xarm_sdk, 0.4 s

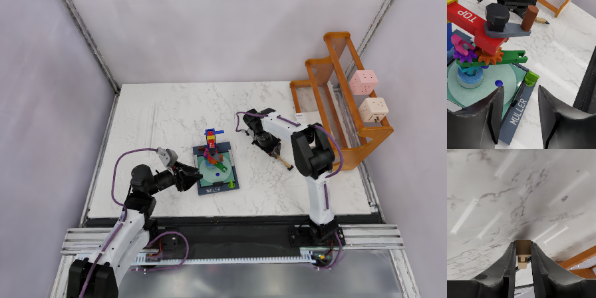R 340 -191 20, 7 -31 -95, 66 -70 28, 15. L 201 130 151, 50 -86 -9, -80 -50 32, 35. Camera -167 28 953, 50 0 -87, -1 -100 -1
right.set_servo_cartesian([340.4, -190.9, 20.2, 163.4, 8.8, 40.6])
right.set_gripper_position(148)
left.set_servo_cartesian([200.6, 129.6, 150.5, 105.6, -70.6, 15.5])
left.set_gripper_position(350)

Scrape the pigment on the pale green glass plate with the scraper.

right.set_servo_cartesian([331.4, -175.6, 69.3, 165.0, -1.7, 42.8])
right.set_gripper_position(0)
left.set_servo_cartesian([200.5, 129.5, 150.8, 105.6, -70.6, 15.5])
left.set_gripper_position(356)
